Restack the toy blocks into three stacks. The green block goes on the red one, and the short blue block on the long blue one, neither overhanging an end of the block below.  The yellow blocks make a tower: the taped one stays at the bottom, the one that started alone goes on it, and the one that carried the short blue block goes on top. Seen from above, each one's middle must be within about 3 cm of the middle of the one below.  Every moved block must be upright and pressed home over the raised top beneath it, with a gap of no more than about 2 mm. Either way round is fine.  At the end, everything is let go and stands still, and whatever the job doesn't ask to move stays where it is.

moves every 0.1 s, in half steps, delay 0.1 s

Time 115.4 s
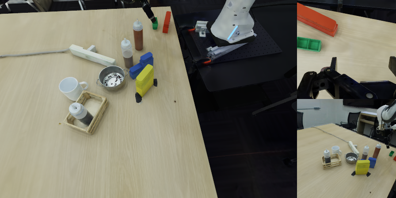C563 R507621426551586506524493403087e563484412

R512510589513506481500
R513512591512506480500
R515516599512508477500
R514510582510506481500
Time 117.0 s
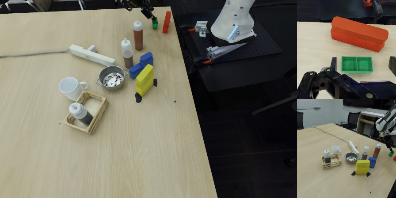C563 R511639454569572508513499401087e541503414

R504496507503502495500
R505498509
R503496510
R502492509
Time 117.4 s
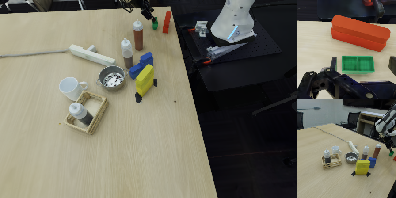C563 R511640454570571508513499401087e540504414

R502488509
R501486507
R501484507
R502484506
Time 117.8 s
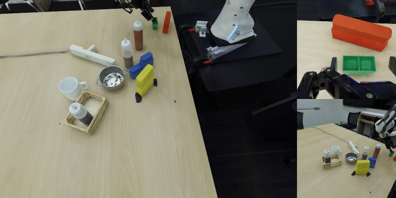C563 R511641455570571508513499401087e539505414

R504486505
R503488503
R503492503
R501492502
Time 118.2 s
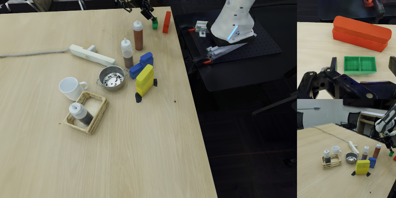C563 R511640455570571507512499401087e539505414

R503494500
R503494500
R503496500
R503496500
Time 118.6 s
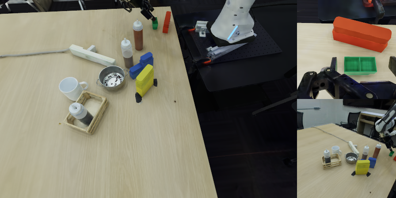C563 R511640455571571507511499401087e539505414

R503496500
R503496500
R503496500
R503496500
R503496500
R503498500
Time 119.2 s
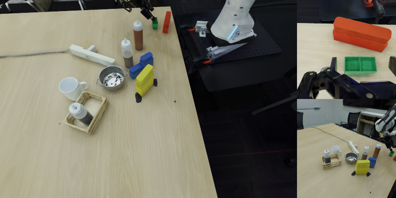C563 R511639455570571508512500401087e539505414

R504498499
R504500499
R504500499
hold
hold
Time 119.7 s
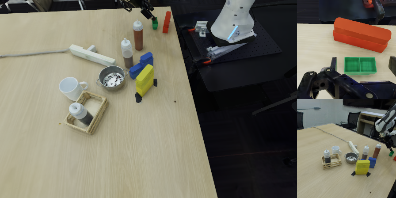C563 R511639455571570508512500401087e539505414

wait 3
R497522500500502500500
R496540501
R494544499
R493556501
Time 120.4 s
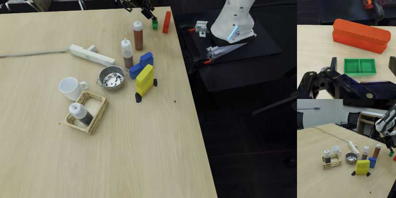C563 R512639455571570508511500401087e539505414

R490564501
R490566501
R489564499
R486554499497504503500
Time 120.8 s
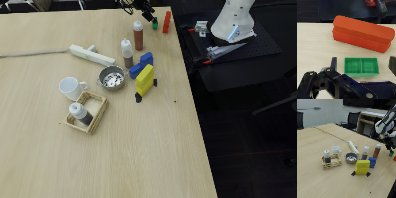C563 R513643456571570510513501401087e538507413

R485550497497506503500
R483550496495506504500
R483552496495506504500
R485550494495506504500
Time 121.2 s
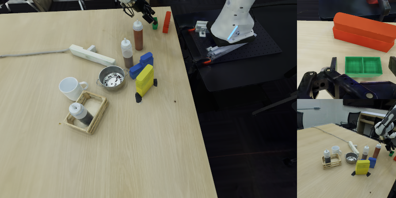C563 R513646456571570511513501401087e537508413

R485548494497506503500
R486548493496506501500
R485544492494506502500
R484542493494506502500
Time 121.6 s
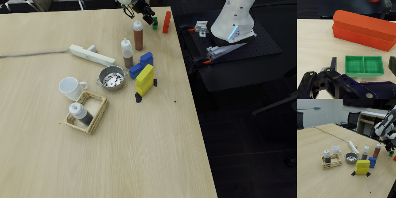C563 R513647456571570511513502401087e536509413

R482540494495506504500
R482538494495506504500
R482538494495506504500
R483538496494508502500
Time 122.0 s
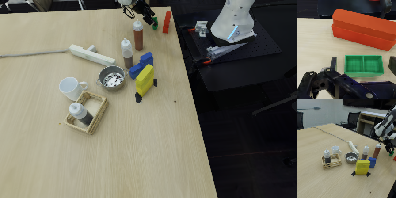C563 R513648455570570510513501401087e536510413

R486532499496506501500
R488524502
R491514502
R494504499
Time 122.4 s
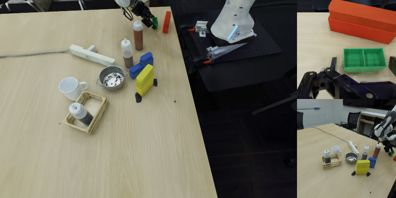C563 R512653455570571507509500400087e534512414

R497496497
R500492497
R503490497
R504490499
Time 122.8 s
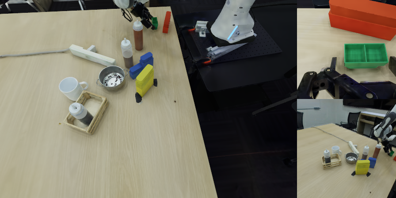C563 R511653455570571507510500401087e533514414

R504492499
R506492498
R506492498
R506492498
R506492498
R506492498500500500460
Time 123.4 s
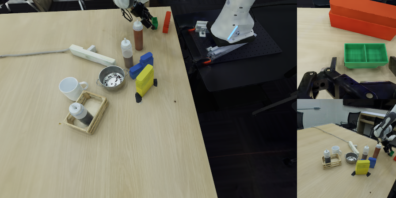C563 R511653455570571507510500401087e533514414

R504492499500500500460
R504492499500500500460
R506494498500500500460
R506498498500500500460
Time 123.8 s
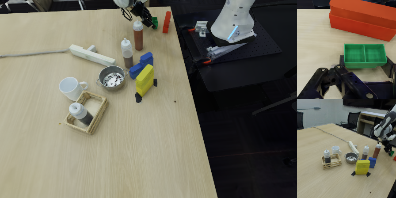C563 R511652455570571506510499400063e533513414

R504500499500498500460
R500502500500498500460
hold
R497502503
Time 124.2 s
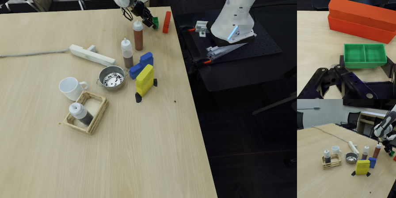C563 R511652455571571506510499401063e534512414

R497502503
R498502504
R497482503
R497462503
R496456501496496514490
R497452500490492529490
R496456501485488541490
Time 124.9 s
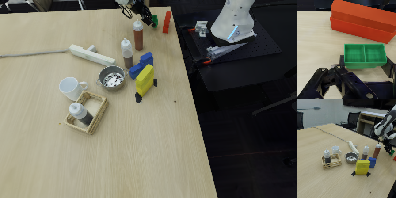C563 R509648456567574507512498401063e537508415

R497458500482488547490
R494462499480488548490
R487468497480488548490
R480476498479488549490
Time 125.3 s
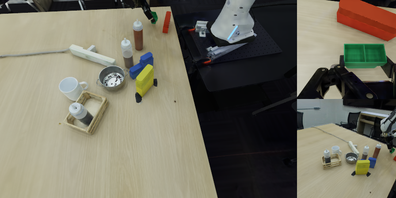C563 R507643457547588504521494402063e547496418

R474482501479488549490
R470486504479488549490
R467486504479488549490
R464488504479488549490
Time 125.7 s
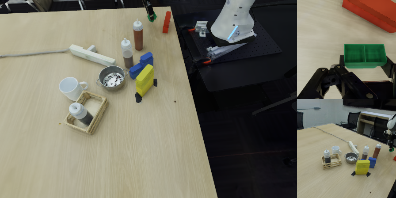C563 R504642458527596498529490405063e554489422

R463486505480488551490
R463486505480488551490
R461486506481488549490
R461488509481488549490
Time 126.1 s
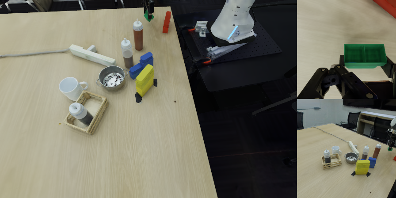C563 R499642458499599487539488408063e559486430

R459488511481488549490
R456490510483486548490
R453490513483486548490
R445492512481486549490
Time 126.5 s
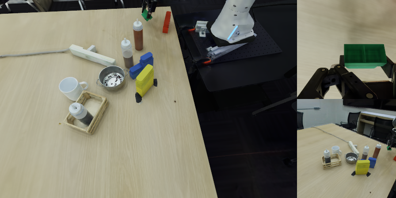C563 R496642460476594477548491412063e562486437

R438494510480486551490
R434502508477488550490
R434512511477488550490
R438524510478490545490
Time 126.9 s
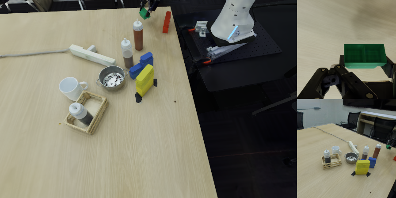C563 R494641460458585467556496417063e563486442

R500500500500500500490
R500500500500500500490
R504502502502502493490
R496498493
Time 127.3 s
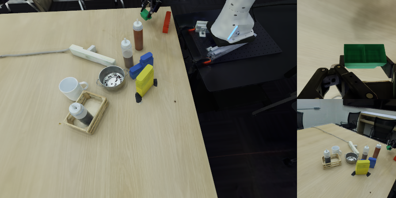C563 R496642460457584467557497418063e563487444

R493494495
R492494496
R490494498
R492494499
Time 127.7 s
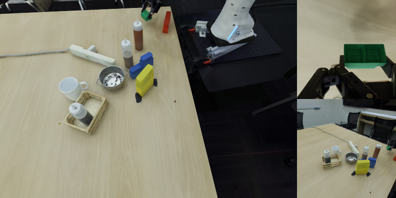C563 R496642459458584467557496418063e563486443

R492494499
R491494502
R493496501
R493498501
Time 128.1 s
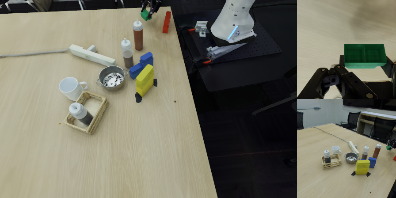C563 R495641459458584466556495418063e564486443

R496500501
R497502500
hold
hold
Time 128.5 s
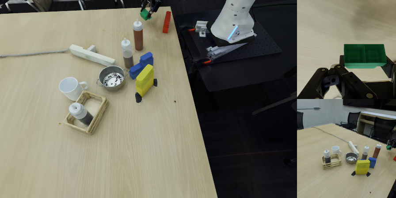C563 R495641459458584466557495418063e564486443

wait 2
R477504514497492505490
R457504526493482511490
R434506537489474515490
R416512549486472517490
R387512568484472521490
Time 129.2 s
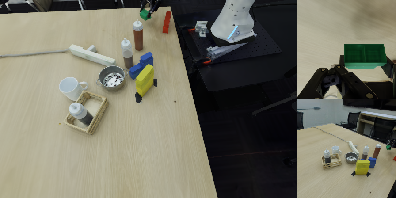C563 R495641458461583461565494424063e564486444

R500500500500500500490
R500500500500500500490
R507498499
R506498495
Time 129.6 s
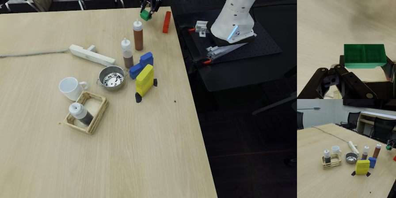C563 R495641458462583460566494425063e563487444

R506498495
R506498495
R505498472
R506500448
R505500425
R505500412
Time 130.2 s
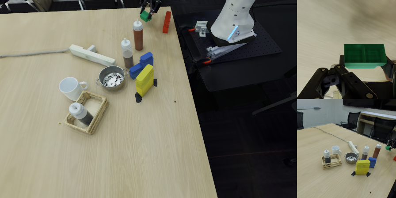C563 R495642453463583459565493424063e562487443

R501498411
R498496416
R479496431501496507490
R462496443499492511490
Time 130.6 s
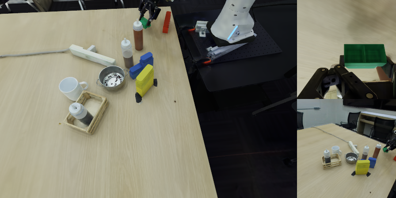C563 R493643441463584459565492425063e561487439

R444498461497488513490
R426500474496488517490
R414508478493486516490
R410518479490484516490
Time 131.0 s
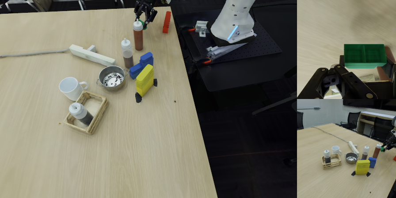C563 R485640434461581457569495428063e559487437

R410528479490482516490
R411534478490480513490
R413536477490478513490
R411536475490478513490
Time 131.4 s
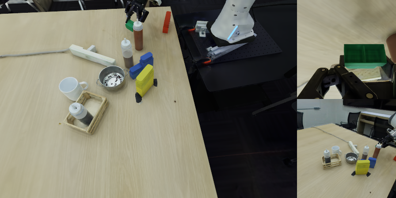C563 R474639432459577452573497432063e555490438

R413536477492478515490
R420538479493480514490
R436536483493484511490
R450542487495486509490
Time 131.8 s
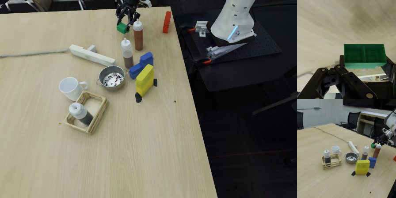C563 R462641428459573446579499438063e548497440

R461546491494486508490
R468546493494486508490
R474544493495488507490
R476542496495490507490
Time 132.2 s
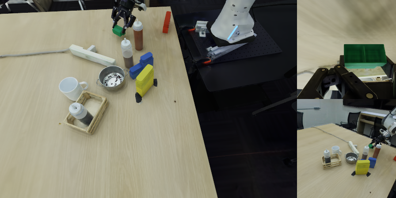C563 R457644427459571443581500441063e545501441

R485540497497492505490
R490540498497492505490
R493540498497492505490
R493540498497494505490
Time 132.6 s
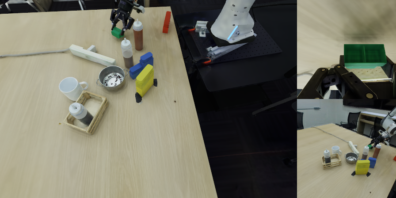C563 R456647427459571442582500442063e542504442

R493534498497494505490
R494528499497494505490
R494524499497496505490
R494520499497496505490
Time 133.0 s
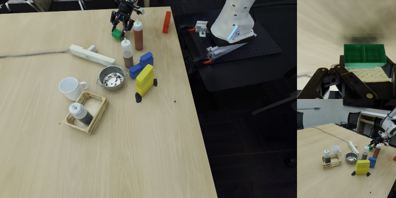C563 R456649427460571442582500443063e541505442

R494520499497496505490
R494520499497496505490
R494518499495496504490
R495516504
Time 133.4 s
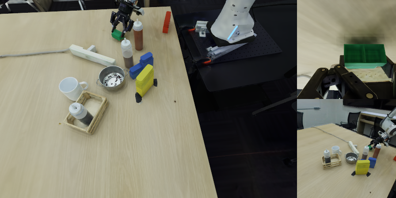C563 R455650426460570441583501445063e541506443

R495508507
R497502505
R498496501
hold
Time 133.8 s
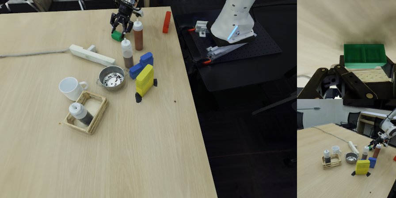C563 R455652427459569440583501445063e539508444

R503496497
R503496497
R503496497
R503496497
R503496497
R503496497
R503496497
R503496497502500499524
R503496497502502499524
R503496500502502499524
